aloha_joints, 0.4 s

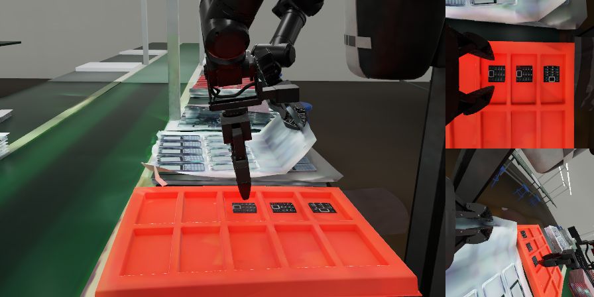R joints -62 -68 109 -115 -56 1 42, 189 -63 115, -29 86 -42, 89 8 -45, 11. L joints -113 35 -156 -97 -15 -29 -30, 352 247 51, -14 -1 -99, -6 100 -1, 61. Camera 393 1088 397, 0 -96 -29, -100 -1 1
[-1.969, 0.603, -2.721, -1.685, -0.257, -0.498, -0.526, 0.66, -1.078, -1.186, 1.899, -2.009, -0.976, 0.011, 0.733, 0.12]

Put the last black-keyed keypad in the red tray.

[-2.035, 0.624, -2.729, -1.725, -0.235, -0.524, -0.556, 0.67, -1.019, -1.225, 1.927, -2.037, -0.804, -0.122, 0.622, 0.00]
